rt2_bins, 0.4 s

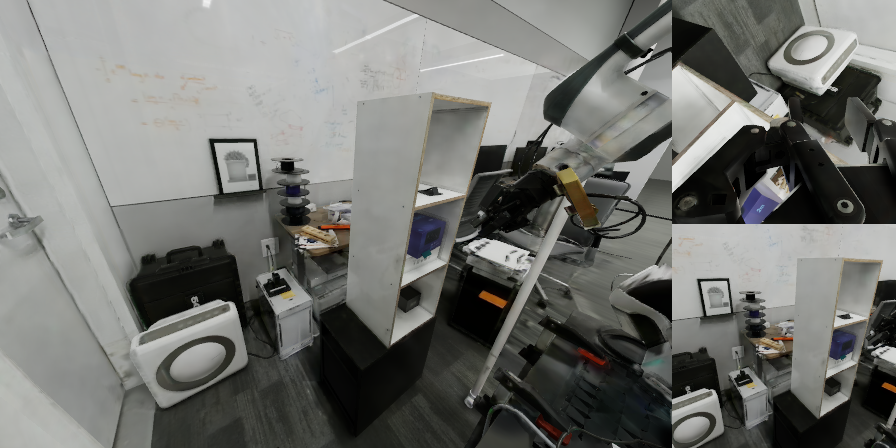R 401 -45 -2, 37 55 -74, 34 67 67, 38. Camera 169 519 216, 78 -48 -40, -52 -85 2

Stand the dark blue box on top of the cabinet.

0 158 84 80 168 100 58 146
